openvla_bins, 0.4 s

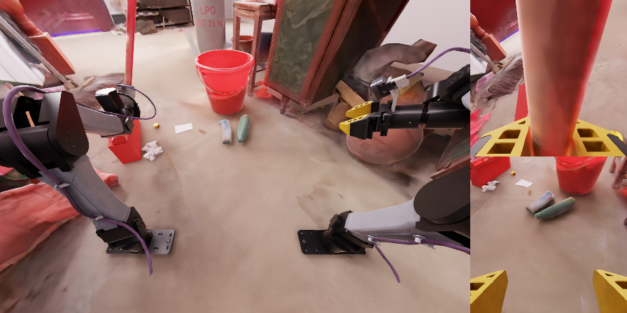R 332 -111 420, -68 -14 72, 64 -58 50, 70. L -487 -242 646, -41 -60 69, 84 6 55, 23. Camera 549, 1 -63 -78

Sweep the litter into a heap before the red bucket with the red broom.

128 128 128 128 128 128 192 164 111 142 128 136 140 0
